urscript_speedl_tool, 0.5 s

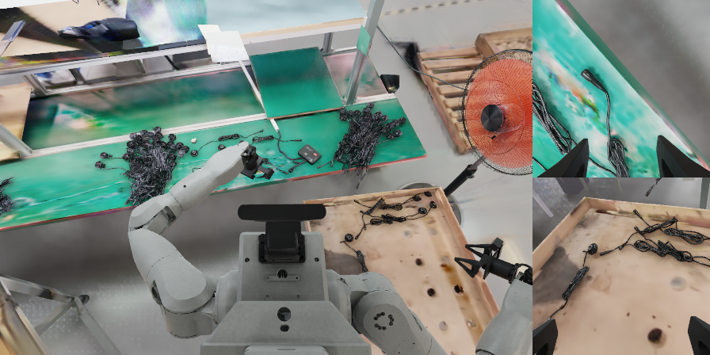R 702 1131 312, -65 49 59, 75 29 59, 89. L -85 1168 695, 8 99 12, -52 14 -84, 47. Camera 1286, -2 87 50, 100 3 0

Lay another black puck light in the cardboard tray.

speedl(in_tool([0.000, 0.000, 0.000, 0.00, 0.00, 0.00]), a=5) # right
rq_move(2) # right
speedl(in_tool([-0.221, -0.016, 0.017, -0.08, -0.05, -0.32]), a=5) # left
rq_move(107) # left
